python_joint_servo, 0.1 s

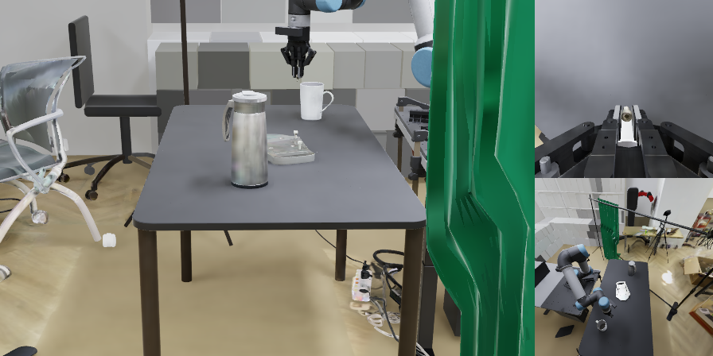R joints -222 -69 106 -128 -90 -103, 512 -277 181, 1 0 -100, 88 -48 1, 12. Camera 418 2327 614, 7 -95 -30, -100 -8 1
arm.servo_j([-3.870, -1.203, 1.854, -2.229, -1.569, -1.801])
arm.gripper.move(0.012)

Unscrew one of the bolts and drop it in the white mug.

arm.servo_j([-4.021, -1.173, 1.813, -2.206, -1.574, -1.642])
arm.gripper.move(0.000)
